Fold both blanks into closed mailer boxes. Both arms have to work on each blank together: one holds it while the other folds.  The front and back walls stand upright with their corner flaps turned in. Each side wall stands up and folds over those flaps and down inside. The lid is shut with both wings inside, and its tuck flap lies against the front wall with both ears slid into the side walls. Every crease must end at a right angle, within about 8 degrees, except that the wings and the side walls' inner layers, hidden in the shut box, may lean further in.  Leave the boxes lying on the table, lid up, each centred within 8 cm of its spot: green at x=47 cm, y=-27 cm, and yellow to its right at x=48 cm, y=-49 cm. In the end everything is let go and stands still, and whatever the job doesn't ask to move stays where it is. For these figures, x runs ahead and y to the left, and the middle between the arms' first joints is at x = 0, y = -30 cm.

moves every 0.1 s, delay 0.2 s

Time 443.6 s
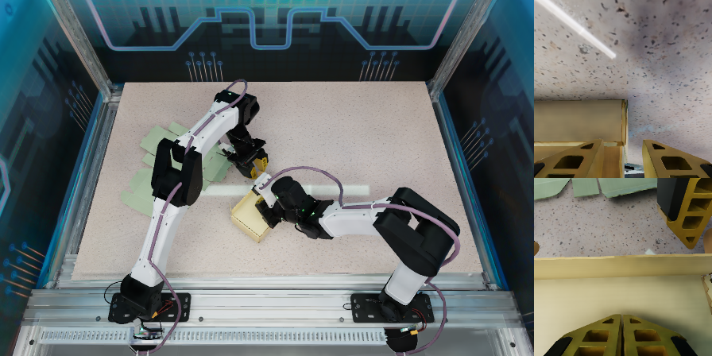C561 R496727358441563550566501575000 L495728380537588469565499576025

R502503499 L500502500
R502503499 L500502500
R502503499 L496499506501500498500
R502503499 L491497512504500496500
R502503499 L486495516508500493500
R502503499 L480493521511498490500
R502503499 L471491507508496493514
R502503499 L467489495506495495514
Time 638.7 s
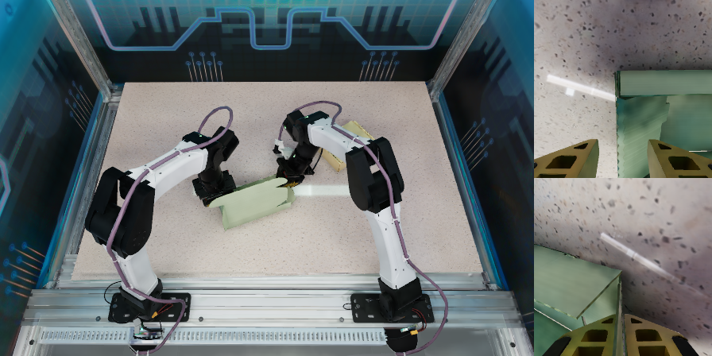C561 R512735374459587473583548529001 L467727359505600500593495536032

L505516502499499502495
L505518502499499503495
L504519501498499503490
L503519500498499502492
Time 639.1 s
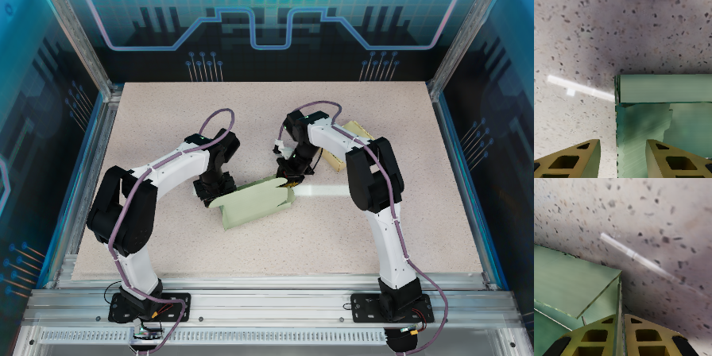C561 R512735374459587473583548529001 L467729359504600500593496536028

L501516500499499502490
L500515500499499502492
L500513500499499501492
L500511501499499501493
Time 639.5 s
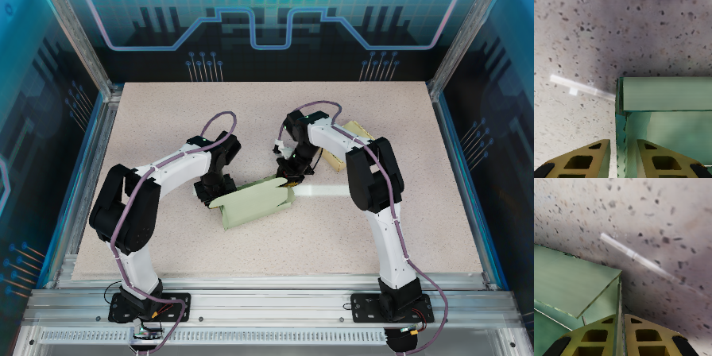C561 R512735374459587473583548529001 L467732358503600499593498536013

L501510501499499501495
L501509501499499501495
L502509501499499501495
L502509501499499501495
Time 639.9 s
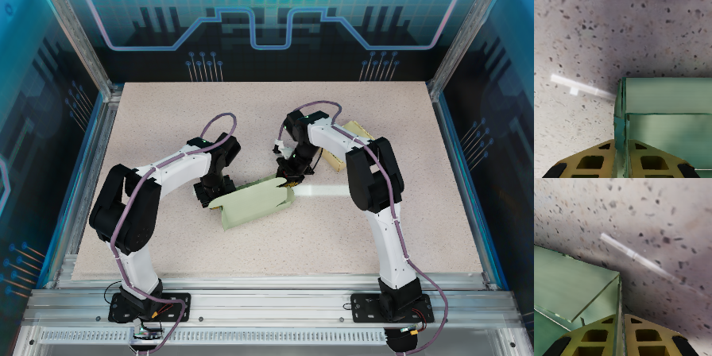C561 R512735374459587473583548529001 L466732358503600499593498536006

L502509501499499501505
L502509501
L501509501
L501509501
L501508501
L500508501
L500508501
L500508501
L500508501
L500508501
L500508501
L500508501
L500508501
R499500500499499505500 L500507500
R498499499497499511500 L500505500
R499500499495499515500 L500504500
R499502499494499517500 L500502501
R498504499495500513514 L500502501
R497506498497500508512 L500502501
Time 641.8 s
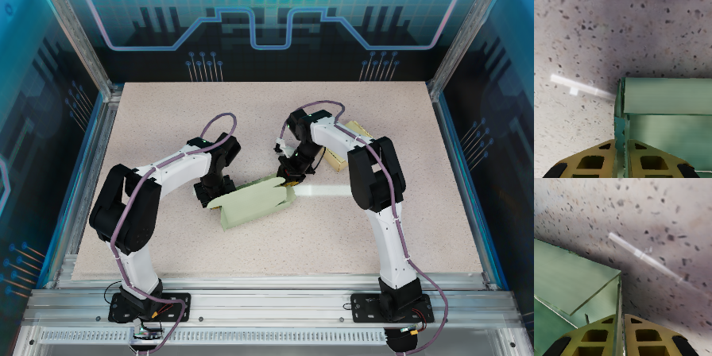C561 R512733374451582470578557527001 L466732358503600499593498536006

R495507497498500504518 L500502501
R493507494497499503510 L500502501
R495507493497499502505 L500502501
R496507493496499502500 L500502501
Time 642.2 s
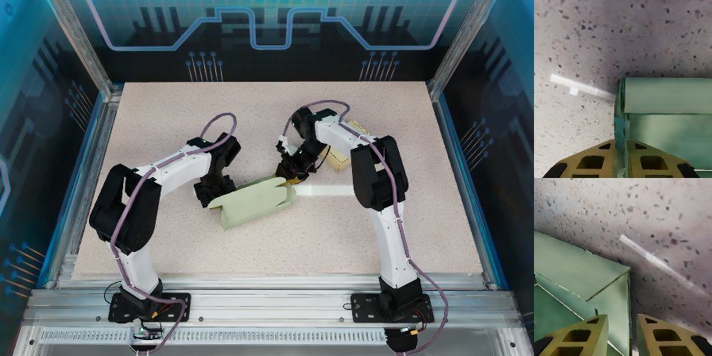C561 R512732375447580471575560527019 L467732358503600499593498536006

R503498495496499502500 L500502501
R510489498496499502500 L500502501
R515481502496499501500 L500502501
R519475507496500501500 L500502501
R506476510499502497526 L500502501
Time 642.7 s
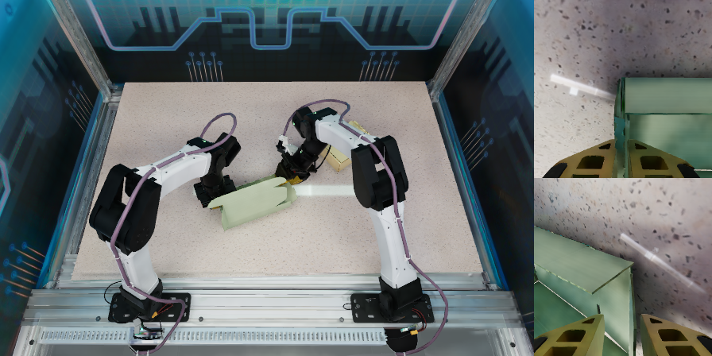C561 R513730376447579470575560527022 L467732358503600499593498536006

R490480509501503492526 L500502501
R478485509503503488513 L500502501
R470489510503504485500 L500502501
R460514505503505483500 L500502501
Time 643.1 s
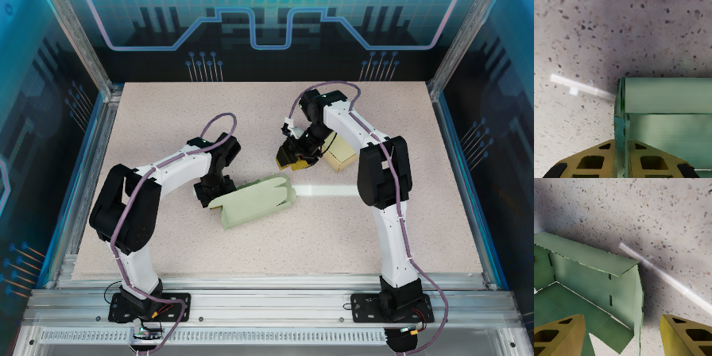C561 R513716384447582479576557531047 L467732358503600499593498536006

R454539501502506480500 L500502501
R469546494497505483500 L500502501
R484540496496504488500 L500502501
R502528500496505492500 L500502501
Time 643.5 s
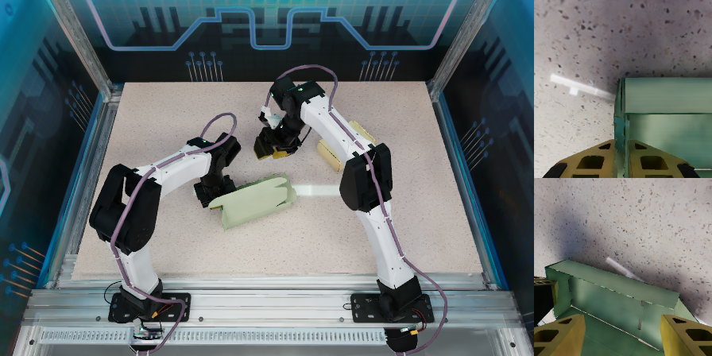C561 R498714385455588487581547536047 L467732358503600499593498536006

R509520506497505494500 L500502501
R508519505497504495500 L500502501
R506519503497503496500 L500502501
R504519502497503496500 L500502501
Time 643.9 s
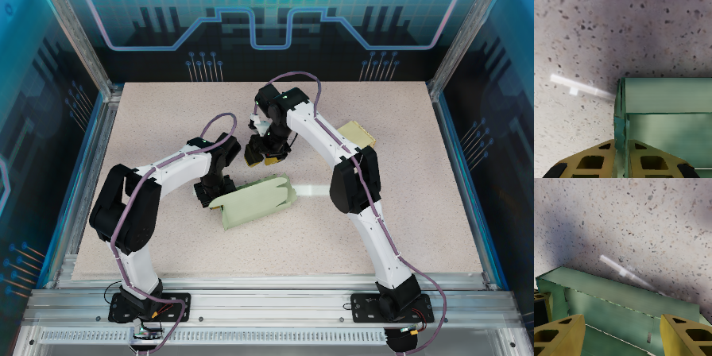C561 R495717384459590487583543535047 L467732358503600499593498536006

R504519502497502496500 L500502501
R503517501497502497500 L500502501
R502510501 L500502501
L500502501
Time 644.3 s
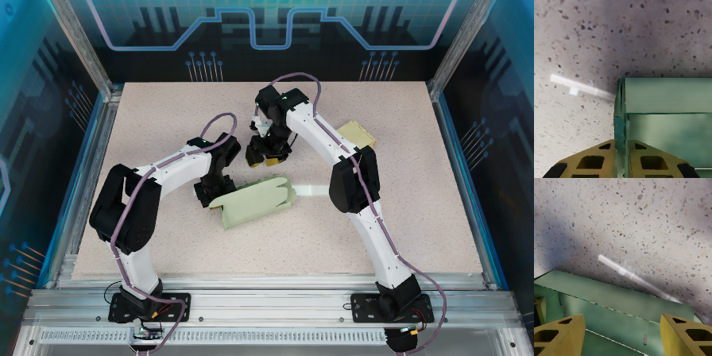C561 R496720384461591486585541533047 L467732358503600499593498536006

L500502501
L500502501
L500502501
L500502501
L500502501
L500502501
L500502501
L500502501
L500502501
R499511499501500501500 L500502501
R499523499502501501500 L500502501
R500519498 L500502501
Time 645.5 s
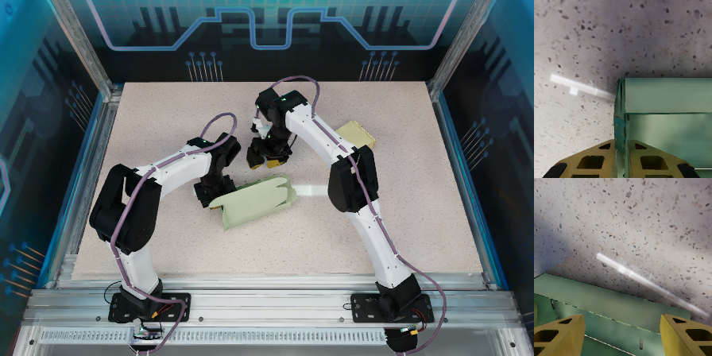C561 R497723384463592485586540531047 L467732358503600499593498536006

R497501503504501503500 L500502501
R496485500505501504500 L500502501
R499484493505500504500 L500502501
R500484487504500503500 L500502501
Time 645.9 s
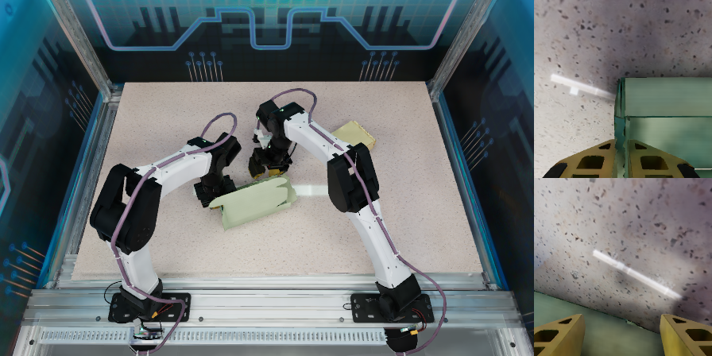C561 R498733383464592483587539529047 L467732358503600498593498536006

R501484481502500502500 L500502501
R502487477 L500502501
R503489471 L500502501
R499491468497501499500 L500502501
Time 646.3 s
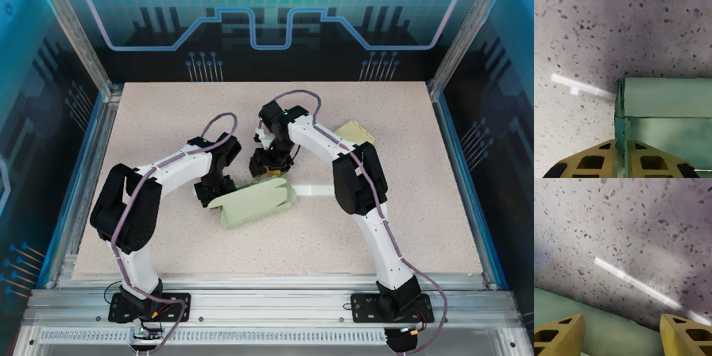C561 R498731382461591489586541532047 L467732358503600498593498535006

R496491466496500498500 L500502501
R492491465494500498500 L500502502500496500500
R489492464493499498500 L500502502500496500500
R491494464491498499500 L500502502500496500500
